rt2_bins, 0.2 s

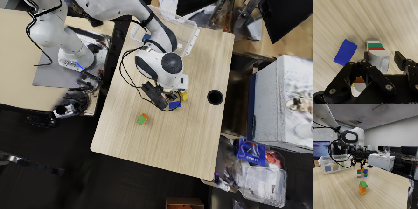R 543 -219 92, -2 1 -100, -74 67 2, 56. Camera 531 -458 876, -3 22 -98, 99 12 0

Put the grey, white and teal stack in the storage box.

0 128 128 128 128 128 128 92
